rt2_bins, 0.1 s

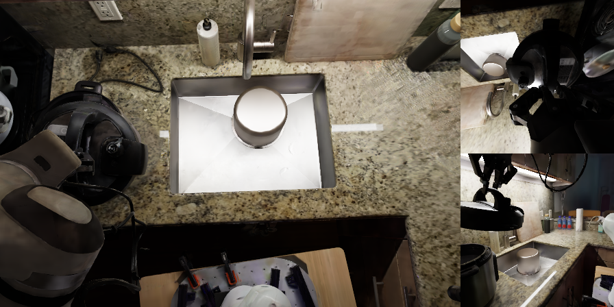R 426 281 398, 47 2 -88, 19 97 12, 23. Camera 242 4 989, 23 -4 -97, -15 -99 0

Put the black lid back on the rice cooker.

0 133 131 125 127 129 128 255
